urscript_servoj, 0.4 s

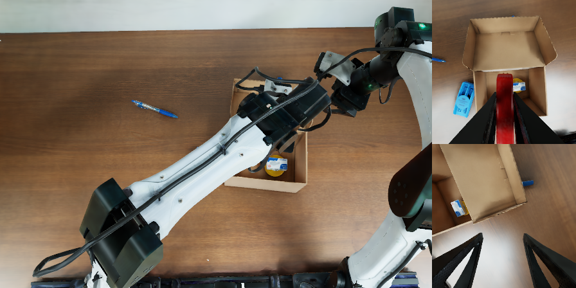R joints -9 116 105 -73 -18 -69, 417 -260 161, 14 29 -95, 88 -48 -2, 66. L joints -52 116 106 -60 -14 -37, 328 -92 178, 39 -11 -91, -20 -98 3, 22. Camera 70 29 791, 35 -2 -94, -2 -100 1
servoj([-0.1598, 2.0296, 1.8290, -1.2755, -0.3141, -1.2066]) # right
rq_move(85) # right
servoj([-0.9016, 2.0182, 1.8425, -1.0460, -0.2461, -0.6517]) # left
rq_move(197) # left

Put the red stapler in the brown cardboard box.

rq_move(84) # right
servoj([-0.9173, 2.0276, 1.7182, -0.9577, -0.3012, -0.7247]) # left
rq_move(237) # left
